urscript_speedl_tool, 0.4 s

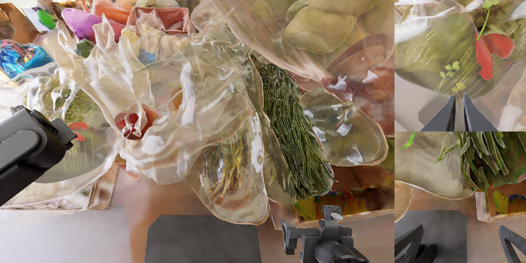R 277 523 18, 0 80 61, 100 0 0, 99. L -372 448 204, -24 95 20, 67 1 74, 10. Base. Camera 557, 0 87 50, 100 0 0

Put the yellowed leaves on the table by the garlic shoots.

speedl(in_tool([-0.001, 0.002, -0.001, -0.01, 0.01, 0.00]), a=5) # right
rq_move(2) # right
speedl(in_tool([0.029, 0.003, -0.058, -0.03, 0.05, 0.03]), a=5) # left
rq_move(229) # left
set_base([0.000, 0.000, 0.000])
